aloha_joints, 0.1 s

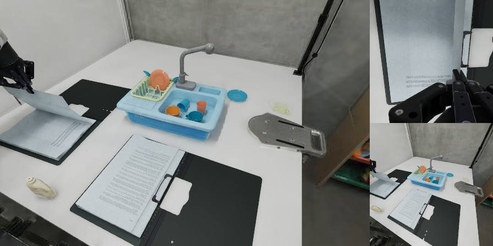R joints 67 38 -33 -113 31 148 102, 535 348 184, 12 2 -99, 99 6 12, 2. Camera 223 -369 559, 67 29 -69, 39 -92 0
[1.163, 0.656, -0.574, -1.973, 0.541, 2.579, 1.785, 0.02]

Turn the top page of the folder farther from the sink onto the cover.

[1.071, 0.782, -0.557, -1.727, 0.517, 2.435, 1.789, 0.00]
